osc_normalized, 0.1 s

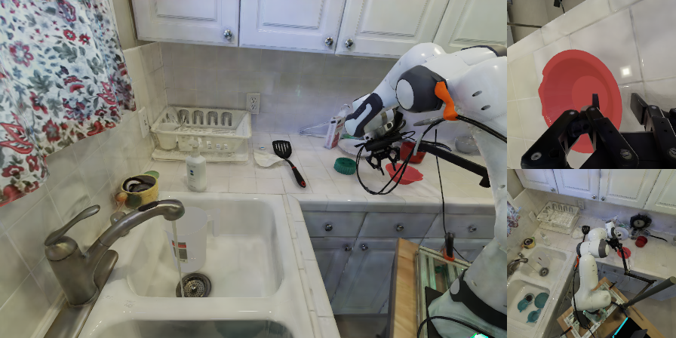R 219 -582 43, -57 0 -82, 78 29 -55, 45. Camera 312 532 569, 39 -76 -51, -87 -49 6

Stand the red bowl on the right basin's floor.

[0.000, 0.000, 0.000, 0.000, 0.000, 0.000, -0.01]
